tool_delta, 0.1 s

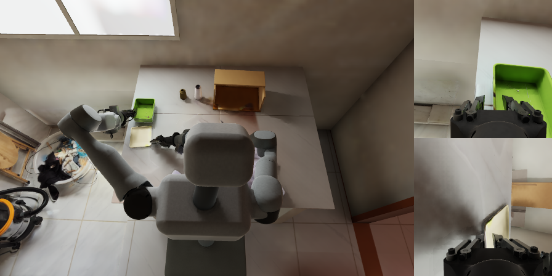R -322 1226 625, -83 52 20, -52 -85 2, 17. L -450 1200 832, 11 66 74, 99 -14 -2, 35. Camera 1244, 0 88 47, 100 0 0

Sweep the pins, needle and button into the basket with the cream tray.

R501502490504500498501 L500501488500500500499
